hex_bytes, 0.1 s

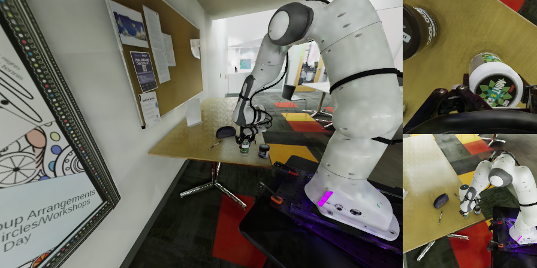R 267 522 801, 2 100 1, -97 2 -25, 61. Camera 590, -3 45 89, 100 7 0

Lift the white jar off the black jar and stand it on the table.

8007FA7FB800800800C4C
